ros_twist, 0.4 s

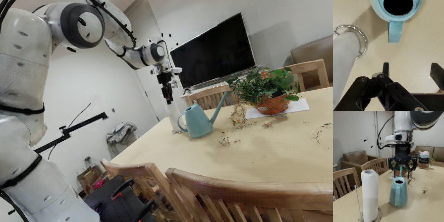R 623 230 247, -10 11 -99, -74 -68 0, 61. Camera 138 -547 410, 48 85 -22, 75 -52 -40

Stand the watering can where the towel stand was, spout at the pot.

finished: true
